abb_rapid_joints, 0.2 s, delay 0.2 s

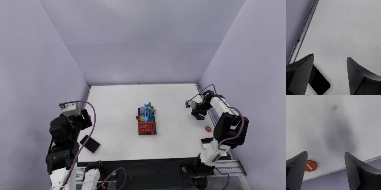R joints -17 108 82 -60 -13 -84, 350 -408 81, 15 20 -97, 92 -39 6, 64. L joints 12 42 62 -42 1 0, 239 358 323, 91 20 -38, 21 -98 0, 60. Camera -55 41 878, 62 -2 -79, -4 -100 0
T_ROB_R: MoveAbsJ [-17.0,107.8,81.9,-59.6,-12.6,-83.6], vmax, fine, tool0;
T_ROB_R: g_MoveTo 64.2;
T_ROB_L: MoveAbsJ [12.2,41.6,61.7,-42.4,0.6,-0.1], vmax, fine, tool0;
T_ROB_L: g_MoveTo 59.5;

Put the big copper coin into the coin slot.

T_ROB_R: MoveAbsJ [-27.3,102.3,71.7,-58.2,0.7,-88.1], vmax, fine, tool0;
T_ROB_R: g_MoveTo 64.4;
T_ROB_L: g_MoveTo 60.1;
